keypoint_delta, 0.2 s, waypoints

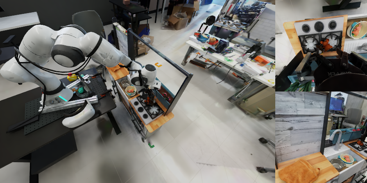R 91 752 496, 4 100 2, -45 -1 89, 77. Camera 995, -1 81 59, 100 1 0

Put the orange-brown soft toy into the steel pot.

R498527500502499496497500504
